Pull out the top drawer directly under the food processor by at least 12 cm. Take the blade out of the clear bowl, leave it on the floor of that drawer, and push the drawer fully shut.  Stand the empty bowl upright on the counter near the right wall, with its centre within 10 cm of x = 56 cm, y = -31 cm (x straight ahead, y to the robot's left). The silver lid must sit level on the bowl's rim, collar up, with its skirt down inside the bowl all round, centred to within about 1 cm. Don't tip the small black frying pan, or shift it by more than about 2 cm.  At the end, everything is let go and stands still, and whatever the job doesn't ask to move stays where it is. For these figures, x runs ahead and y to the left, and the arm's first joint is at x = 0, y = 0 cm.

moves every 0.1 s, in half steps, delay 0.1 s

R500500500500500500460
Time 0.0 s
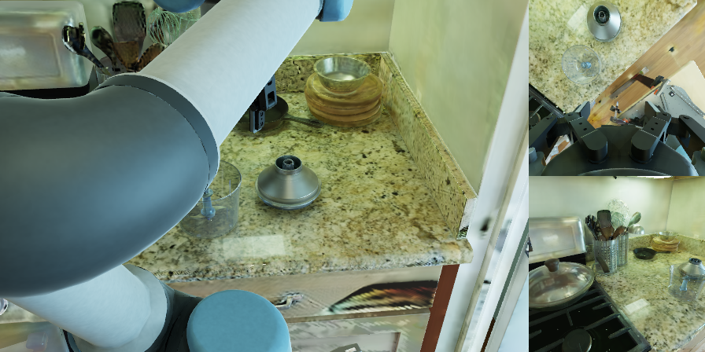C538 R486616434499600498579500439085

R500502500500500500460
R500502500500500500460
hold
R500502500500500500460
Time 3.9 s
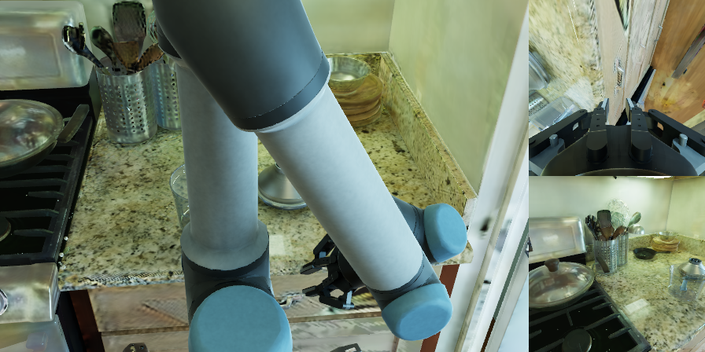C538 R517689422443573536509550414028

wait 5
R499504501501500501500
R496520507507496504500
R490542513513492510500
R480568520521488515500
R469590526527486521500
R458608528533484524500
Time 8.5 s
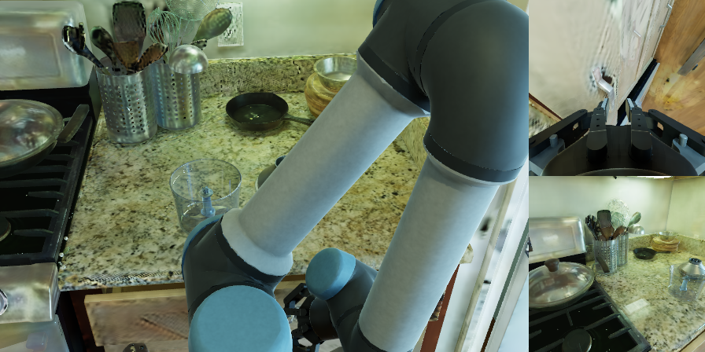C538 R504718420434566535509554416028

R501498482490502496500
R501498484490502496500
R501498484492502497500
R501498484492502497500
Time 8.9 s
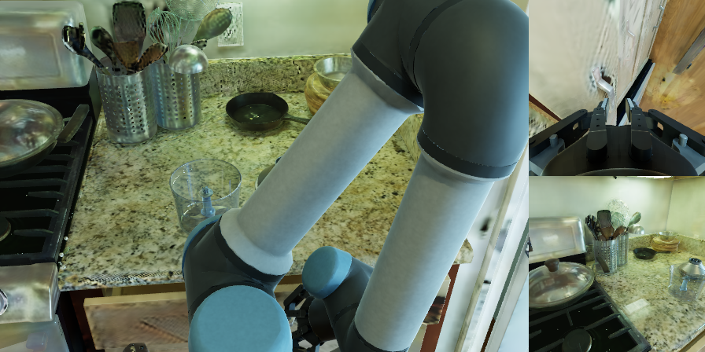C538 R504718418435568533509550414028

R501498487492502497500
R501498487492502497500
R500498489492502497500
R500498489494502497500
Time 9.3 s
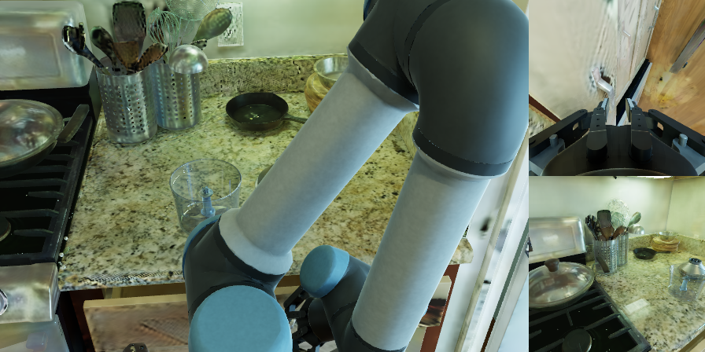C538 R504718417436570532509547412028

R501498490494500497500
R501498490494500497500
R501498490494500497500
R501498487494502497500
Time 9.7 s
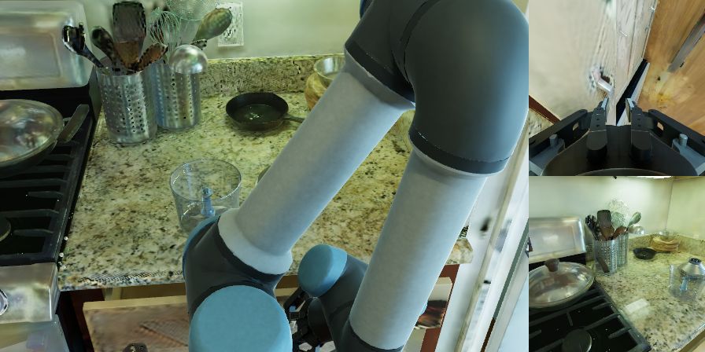C538 R504718416437571530509545411028

R500498489494502497500
R501498490494502497500
R501498493
R500498494
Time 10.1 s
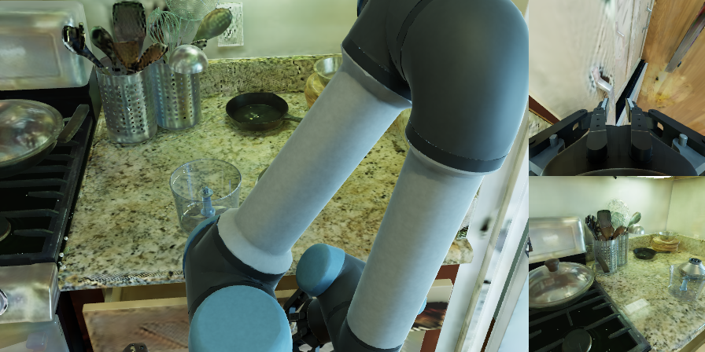C538 R504718415438573529509544410028

R501498496
hold
hold
R504494499
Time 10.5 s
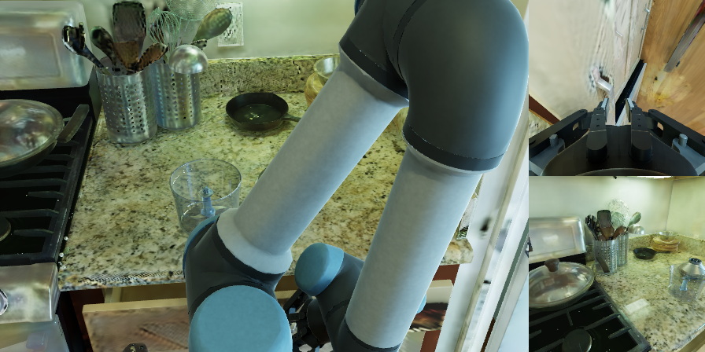C538 R504717414438573528509543410028

R511480503500500497500
R523458506500502494500
R531432511500504492500
R535410513500506489500
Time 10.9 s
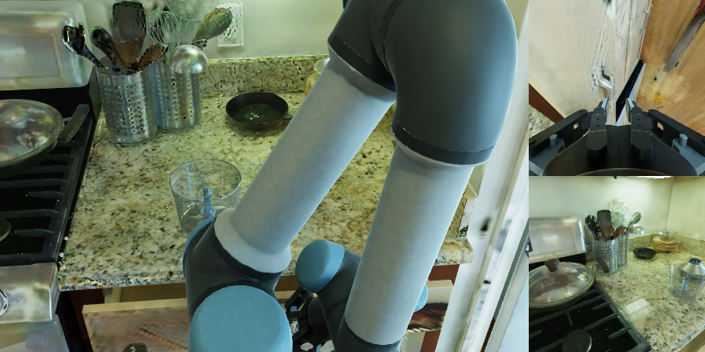C538 R505715414439574528509542410028

R533396513499506487500
R524392513499506487500
R517400511500506489500
R509420508500504492500
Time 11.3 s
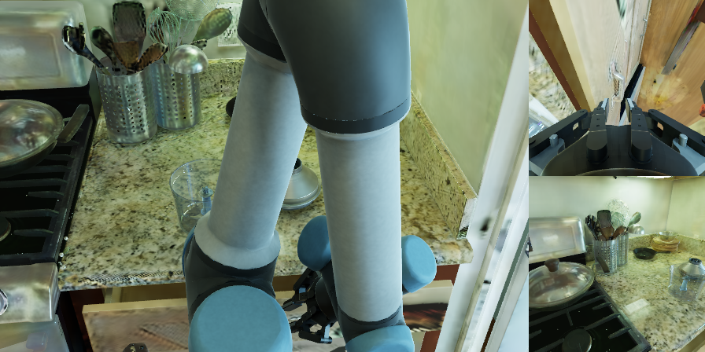C538 R509704415443577529509541409028

R504446507501502493500
R503468506
R501482504
R501490504
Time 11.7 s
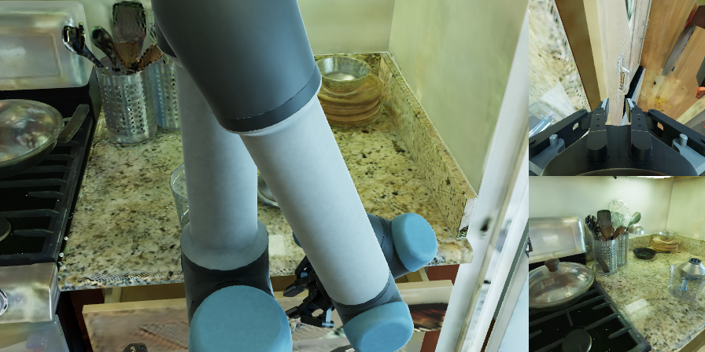C538 R510696416446579530509540409028

R501496504
R501498504
R503498503
hold
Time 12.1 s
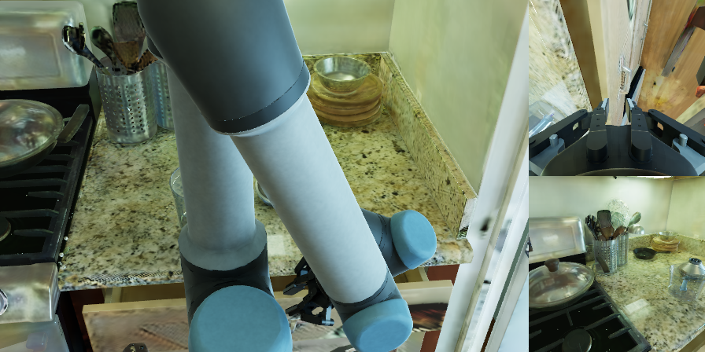C538 R510695416447579530509541409028

hold
R500506511503500500520
R496512521504502499520
R494518531504502499520
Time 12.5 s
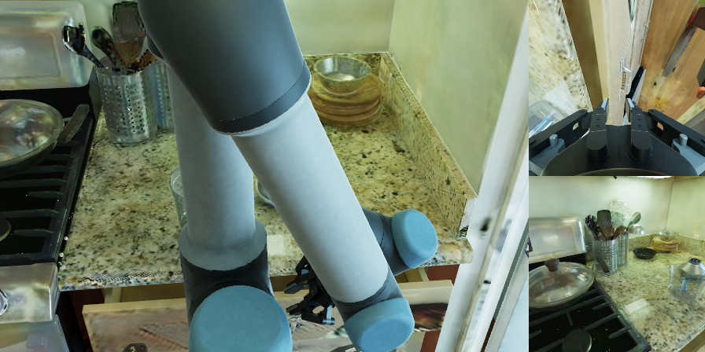C538 R510695416447579530509541409028

R493518533506502497520
R493526533506502500513
R493530530506500500500
R492534525506500500500
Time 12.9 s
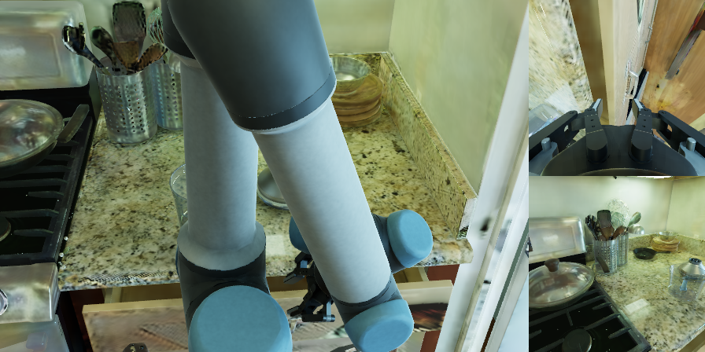C538 R510697420448579533509543410048

R492538523506500500500
R492542520506500500500
R493542518
R494530500493500499500
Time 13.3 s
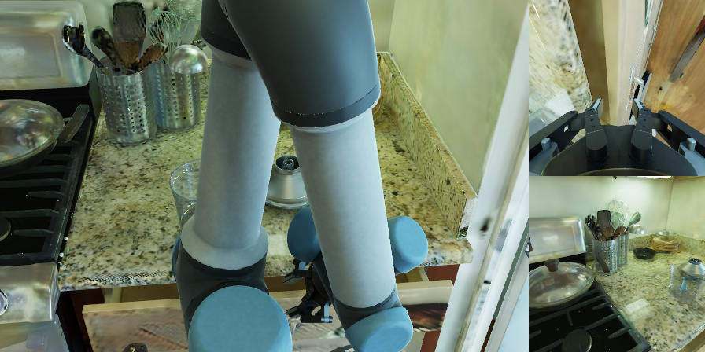C538 R510702424448578535509546412048

R496518482479502496500
R497508475472502494500
R500502463463502492500
R503498458459502490500
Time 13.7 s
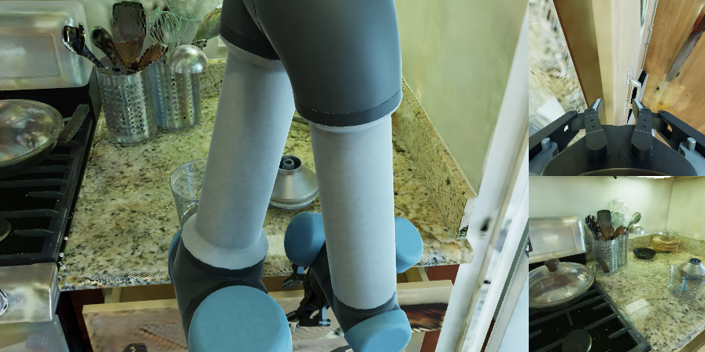C538 R509704423449581530510540409048

R501496459462500490500
R503494455458500489500
R503494452456500487500
R504494456460500489500
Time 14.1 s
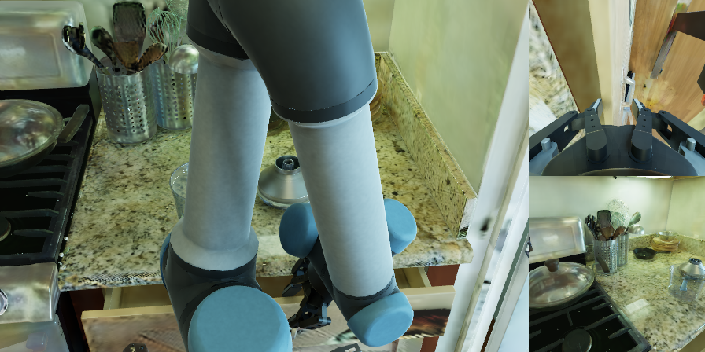C538 R509704418452586517510525404048

R504494453458500489500
R503492452456500487500
R503492455460500489500
R504492453458500489500
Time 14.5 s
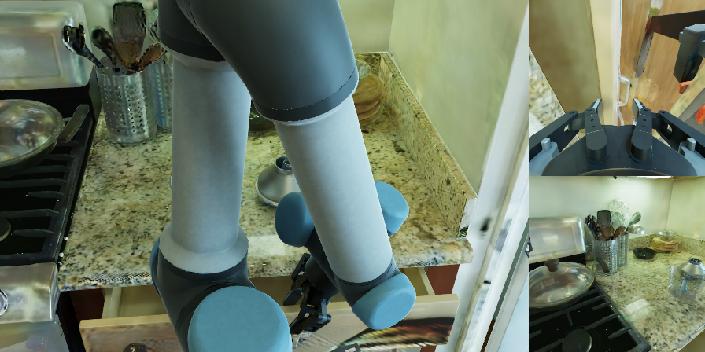C538 R510703413457590502511507401048

R503492452456502487500
R501492456460502489500
R503492455458502489500
R503492452456500487500
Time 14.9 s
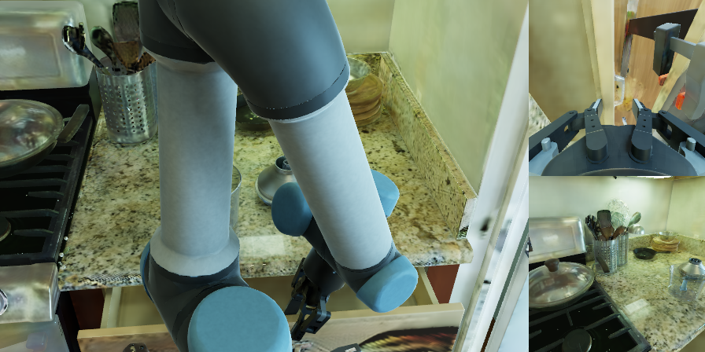C538 R510702408461591487511490401048

R504492456460500489500
R501484470472500489500
R501474484484498490500
R499466499494498492500
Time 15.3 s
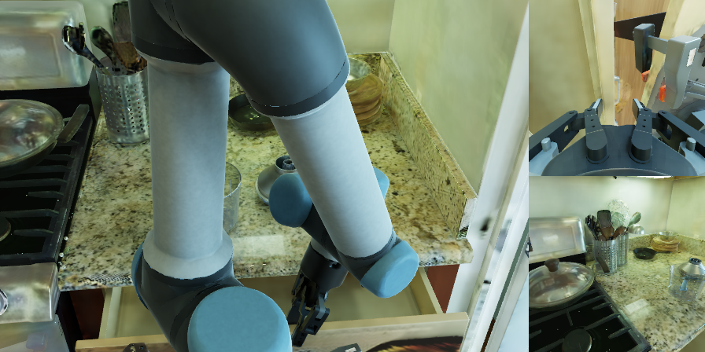C538 R511701404465590473510474404048

R499460507500496492500
R497456511503496492500
R499454513504496490500
R499454513506496489500
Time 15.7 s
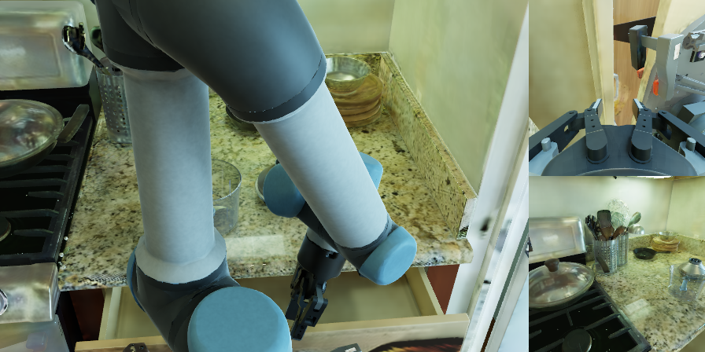C538 R510697404468590471510473404048

R497454514508494489500
R497454514510492490500
R497454517513490490500
R497454517514488491500
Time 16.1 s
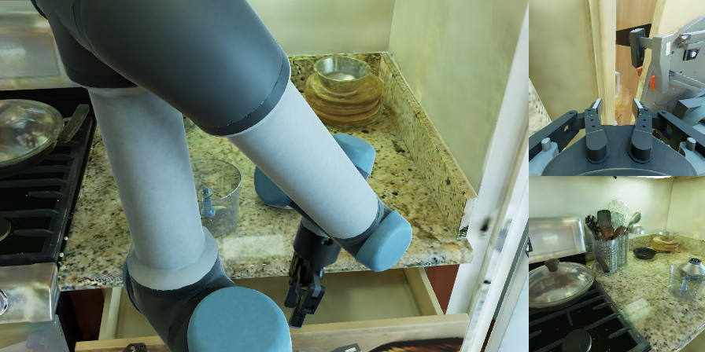C538 R510691406473593474511476404048

R497454517516488490500
R497462514513488493500
R499462513514488491500
R497462514514488491500
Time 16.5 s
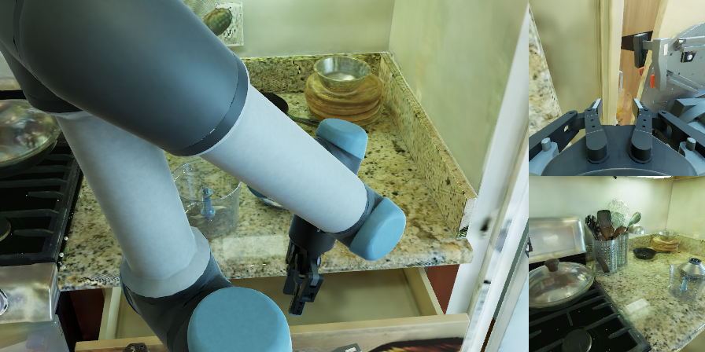C538 R510686408477595478515481403048

R499458516514488491500
R497456517514488491500
R497454517516486490500
R497462514511488491500
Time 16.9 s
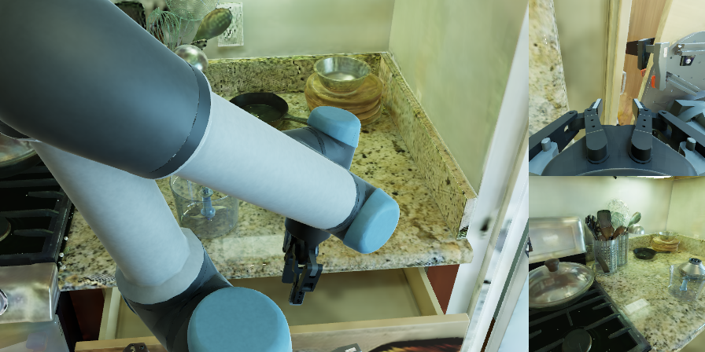C538 R509681410482597483519486403048

R497462514513488490500
R497462514513488490500
R499460516514488491500
R499456516514488491500
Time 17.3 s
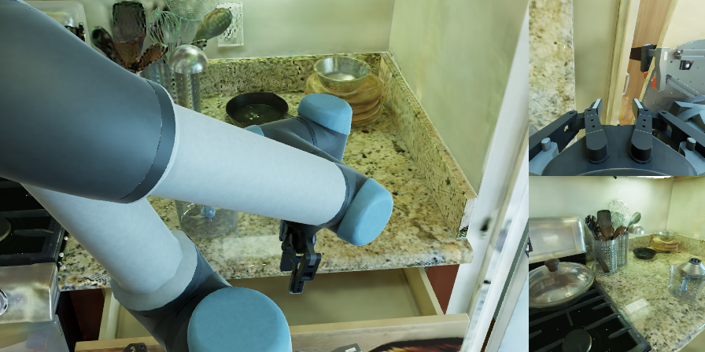C538 R509676412486598487524491403048

R499454516516486490500
R499462513511488491500
R499472510508492494500
R500484506504494496500
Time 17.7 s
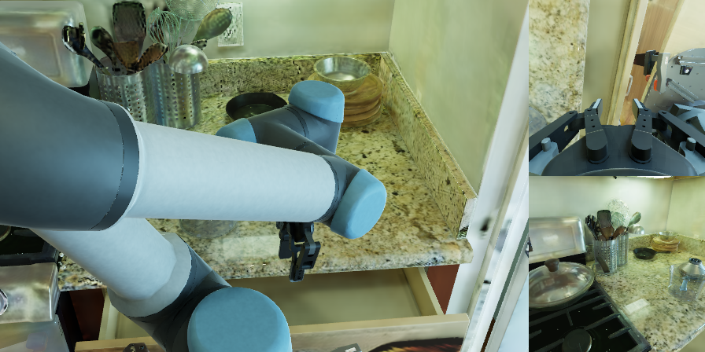C538 R509671414490599492529495404048

R500492503
hold
hold
hold
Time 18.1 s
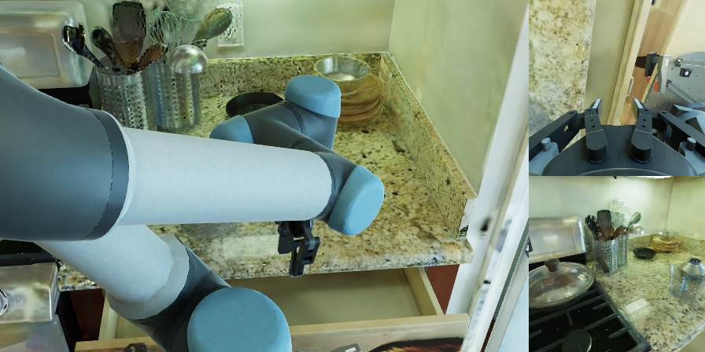C538 R509670414492599494531496405048

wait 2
R499496507500496500500
R494488528503478500500
R486476559504454499500
R473464598507426499500
R449454636508398497500
R423452668511376497500
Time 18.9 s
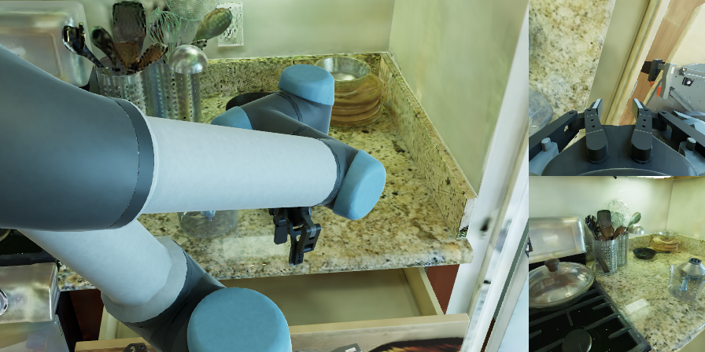C538 R507667420494600494546498411048

R389454691511362497500
R356460701511354497500
R377474657508388497500
R359482647507392499500
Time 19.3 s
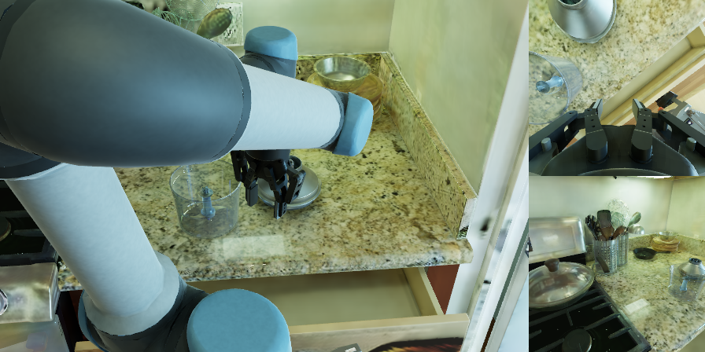C538 R497661441498600496585500448048

R352490629507400499500
R352496615507408499500
R372500589506426500500
R408502561503448500500
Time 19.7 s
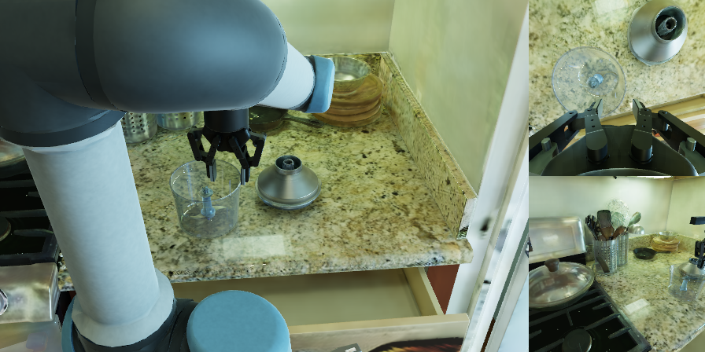C538 R480659458500600499599500487048

R442502536501470499500
R470502518500484500500
R486502509500492500500
R493502504
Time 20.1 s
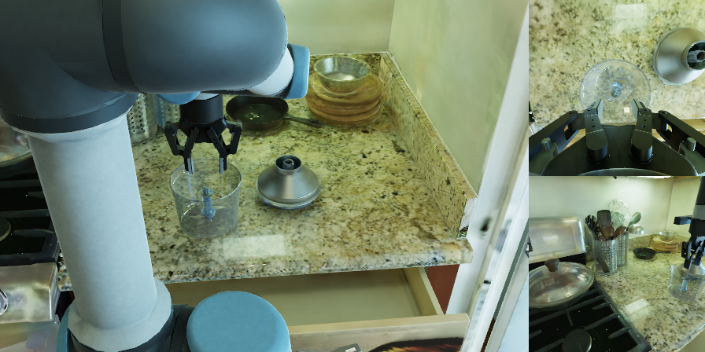C538 R471659463500600500600500504048

R497504503
hold
hold
hold
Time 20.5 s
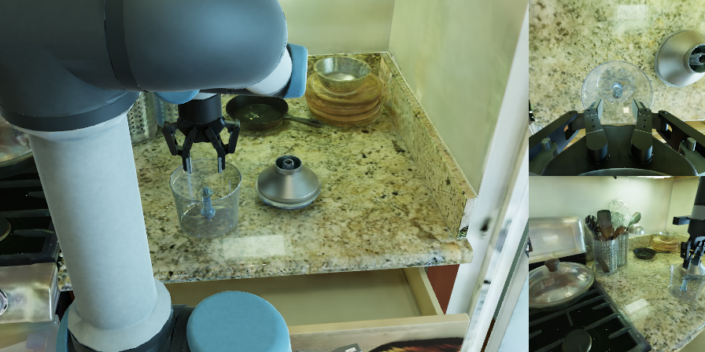C538 R471659464500600500600500506048

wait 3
R500532503
R499590507
R497620506
R497608503
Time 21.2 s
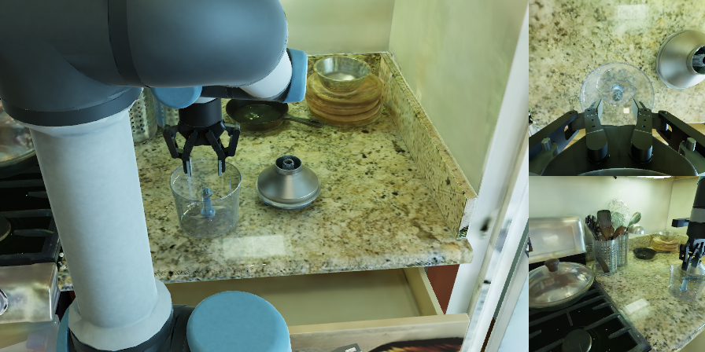C538 R471663464500600500600500506048

R497578500
R497546497
R499524496
R499512496
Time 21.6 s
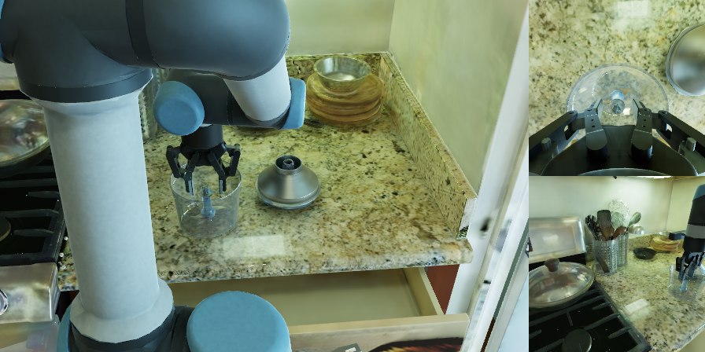C538 R471673465500600500600500506048

R499506496
R499504496
hold
hold
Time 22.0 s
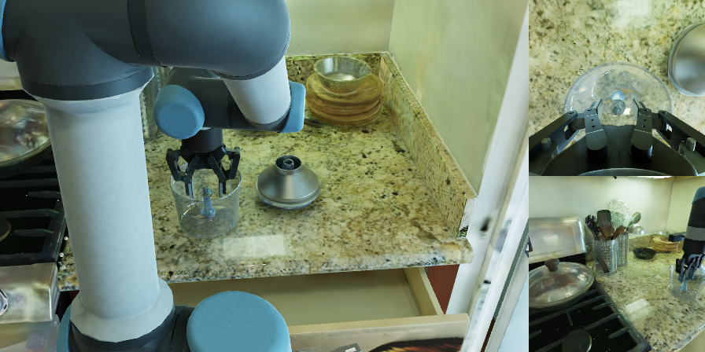C538 R470675465500600500600500506048

hold
hold
hold
R501498501500500500460
R501500501500500500460
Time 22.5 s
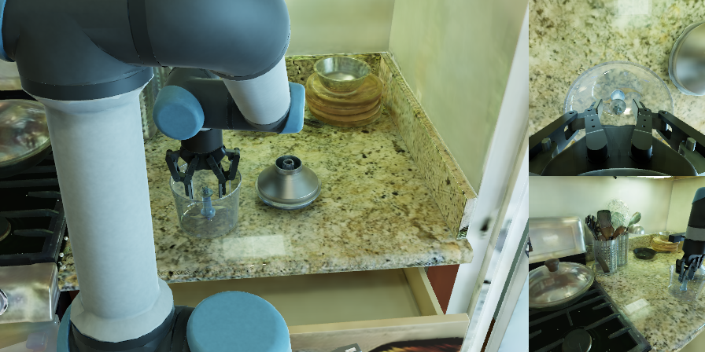C538 R470675464500600500600500506048

R501500501500500500460
hold
R501500501500500500460
R501500501500500500474
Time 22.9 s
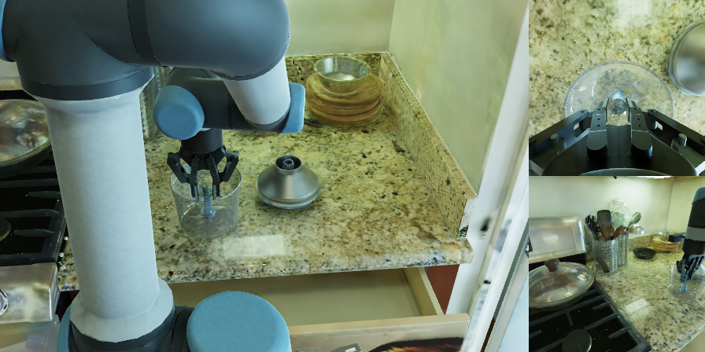C538 R470675464500600500600500506026

R501500501500500500475
R501486504500500500475
R503448508
R504398513
R507344510
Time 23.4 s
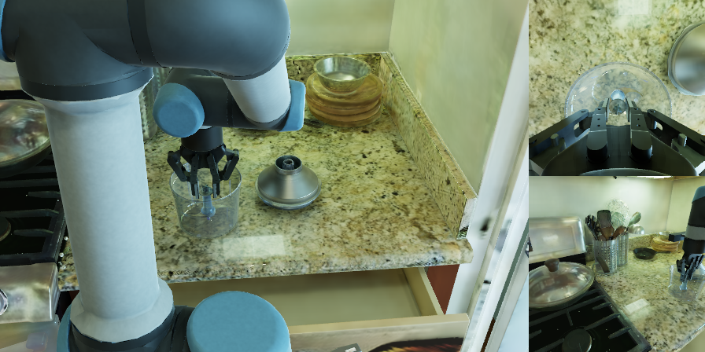C538 R470673465500600499600500506026

R507306501
R506298491
R504326484
R503376486
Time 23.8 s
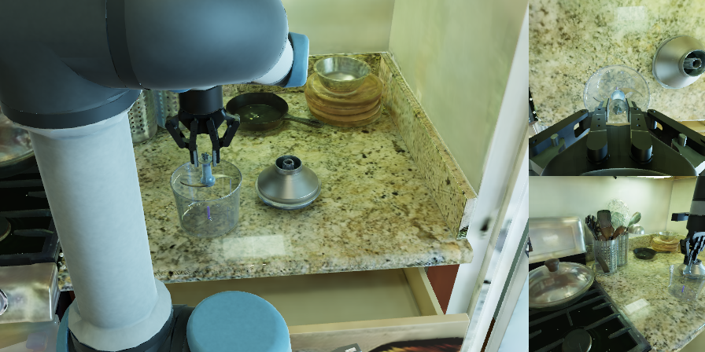C538 R471653466500600499600500506026

R500422489
R501456493
R500476497
R501488499
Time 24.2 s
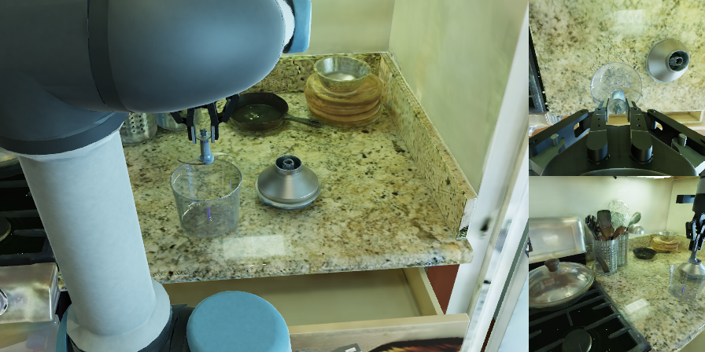C538 R471642464500600499600500506026

R500492500
R500496500
hold
hold
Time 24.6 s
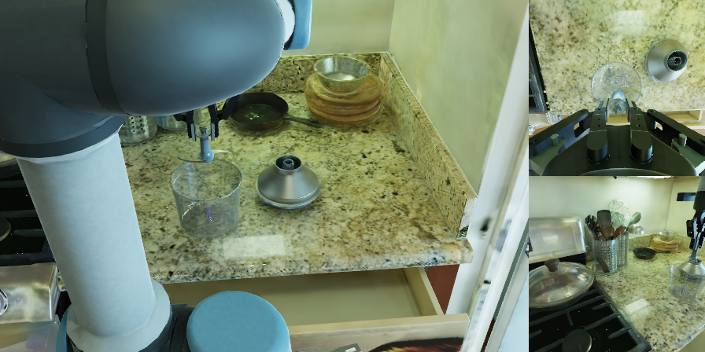C538 R471641464500600499600500506026

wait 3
R511504500
R541512498
R585524494
R636536485
R685550470
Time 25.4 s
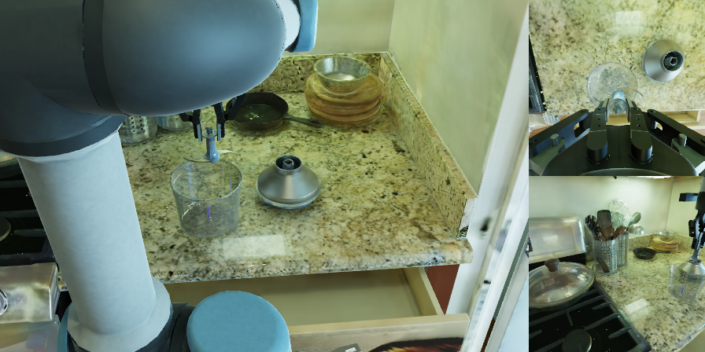C538 R476641464500600500600500506026

R726562448
R753572422
R699558430
R703562409
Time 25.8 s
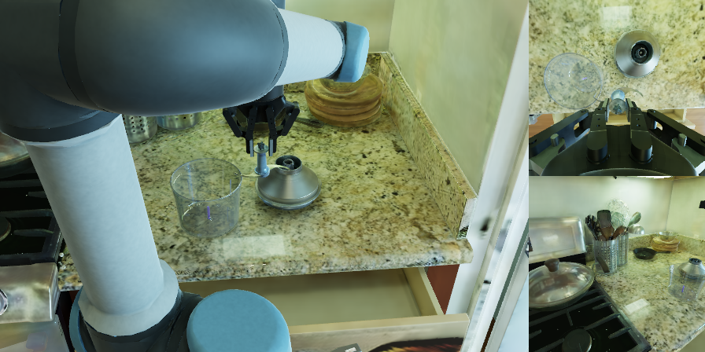C538 R501648460500600500600500506026

R702566388500502500490
R708572362
R661558384
R650558372
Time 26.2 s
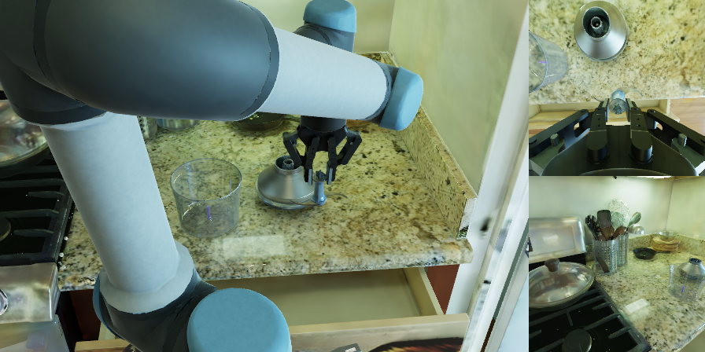C538 R526655448500600500600500505026

R630556370
R617554368
R600548377
R572538402
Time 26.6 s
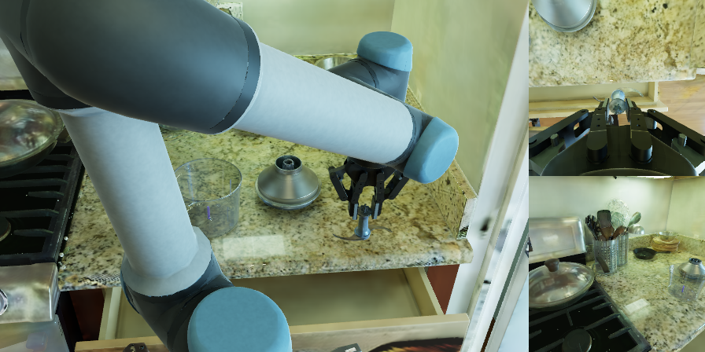C538 R542662433500600500600500505026

R545526432
R524516459
R510510479
R504506490
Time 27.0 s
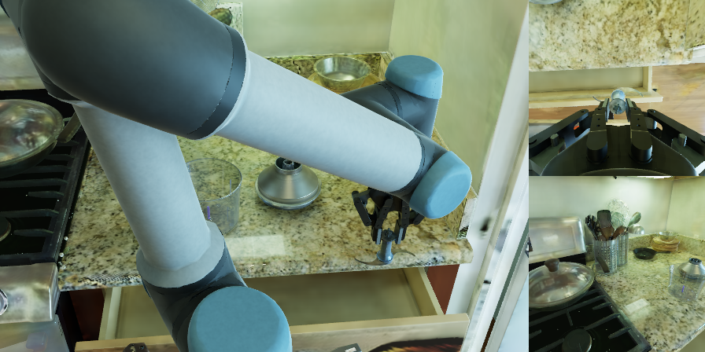C538 R550665423500600500600500505026

R500504494
hold
hold
hold
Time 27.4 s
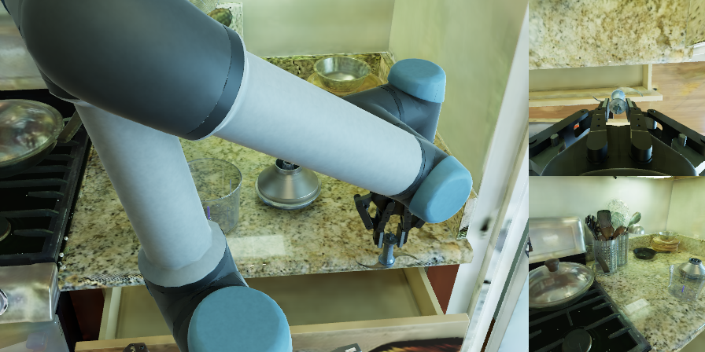C538 R550666422500600500600500505026

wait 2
R503506503
R509528508
R516560516
R521598521
R523634525
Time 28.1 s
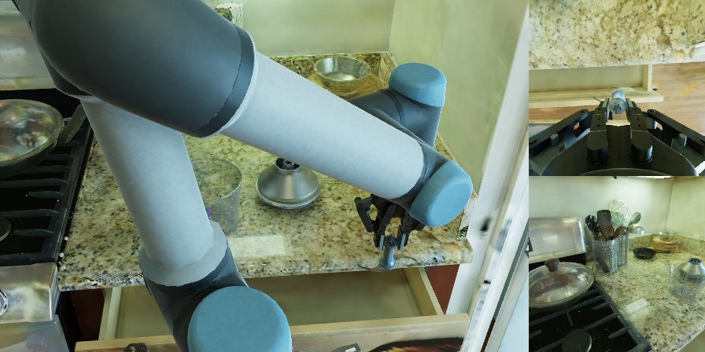C538 R551669423500600500600500505026

R518662524
R509680520
R496686513
R484680507
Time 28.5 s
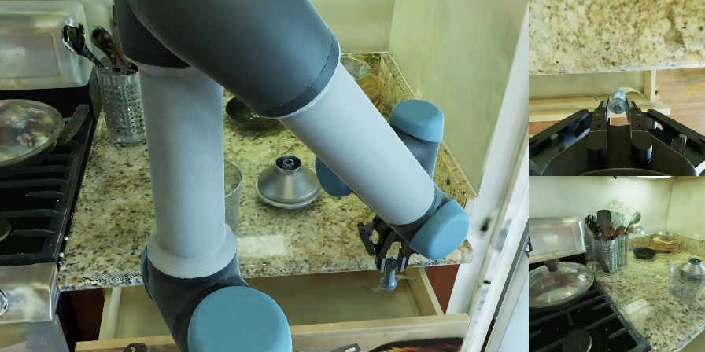C538 R554686426500600500600500505026

R475664500
R470636496
R473602496
R479566496
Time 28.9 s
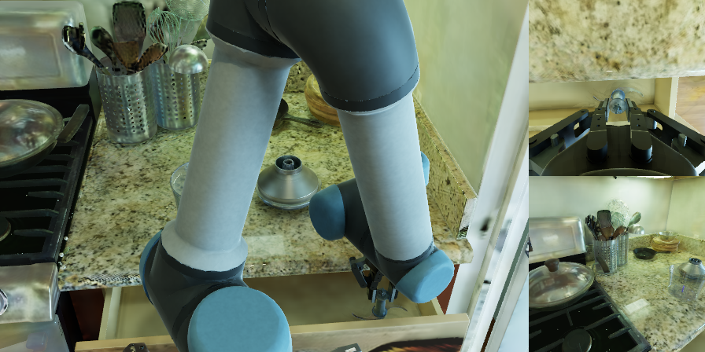C538 R552706426500600500600500505026

R486540497
R492522497
R494512500
R497506500
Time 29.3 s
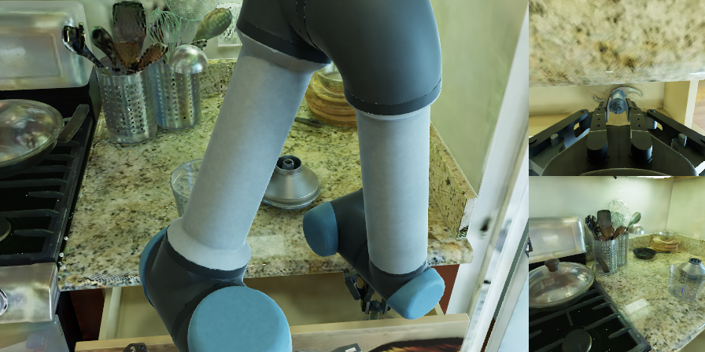C538 R550712426500600500600500505026

R497504500
hold
hold
hold
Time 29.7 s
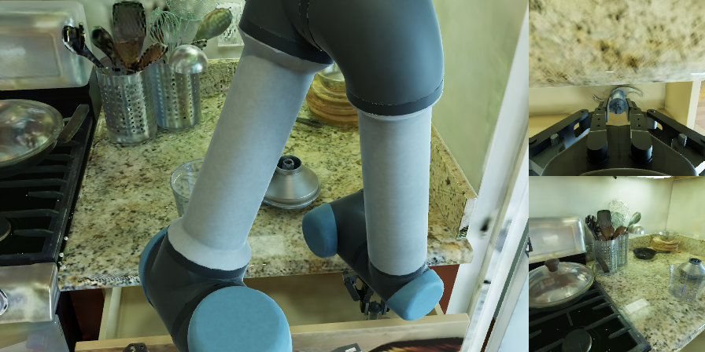C538 R550712426500600500600500505026

R500502500500500500517
R500502500500500500517
R500502500500500500517
R500500500500500500517
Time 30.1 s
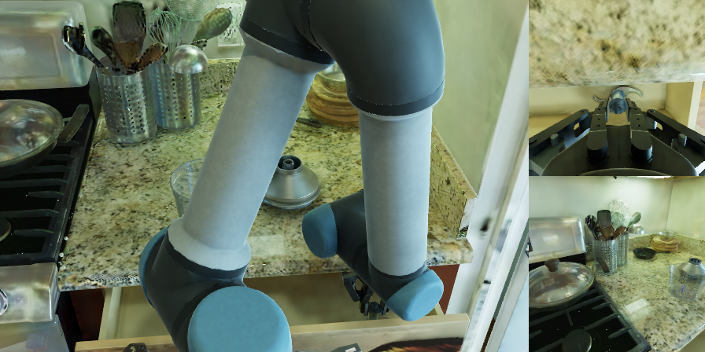C538 R549713426500600500600500505026

R500500500500500500517
hold
hold
hold
